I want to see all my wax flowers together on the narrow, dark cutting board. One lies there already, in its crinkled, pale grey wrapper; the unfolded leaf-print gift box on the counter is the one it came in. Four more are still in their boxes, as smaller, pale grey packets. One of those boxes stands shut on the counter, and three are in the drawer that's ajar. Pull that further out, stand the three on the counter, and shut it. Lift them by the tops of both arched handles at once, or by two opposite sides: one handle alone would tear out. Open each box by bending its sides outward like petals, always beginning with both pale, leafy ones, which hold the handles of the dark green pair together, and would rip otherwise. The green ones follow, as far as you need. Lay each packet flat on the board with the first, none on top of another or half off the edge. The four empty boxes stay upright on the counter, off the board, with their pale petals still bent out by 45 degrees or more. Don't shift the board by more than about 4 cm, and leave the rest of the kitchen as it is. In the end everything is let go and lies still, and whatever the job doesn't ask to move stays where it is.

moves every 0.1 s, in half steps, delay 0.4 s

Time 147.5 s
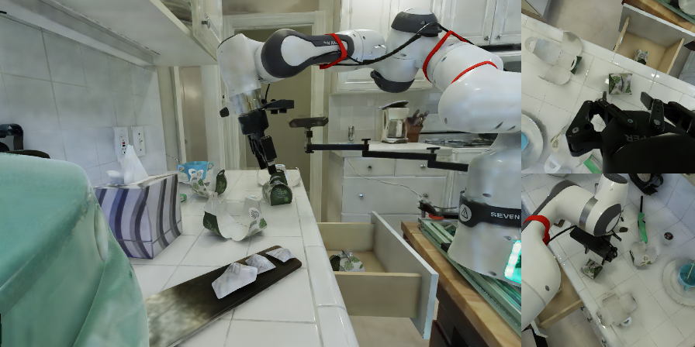C512 R506538425526596508530500404078e604457445

R499502496
R499502496
R499502496
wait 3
R514512503503500489500
R529526508508500476500
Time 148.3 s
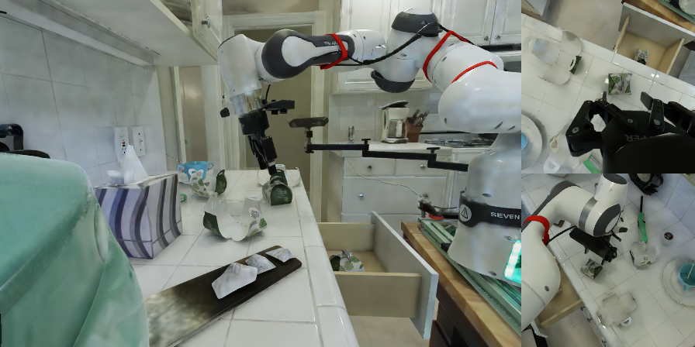C512 R506538425525596508530500405078e604457445

R542536513511500465500
R546540515513498458500
R543536517516498455500
R542530519517498454500
R530518518514498465500
R521510516512500478500
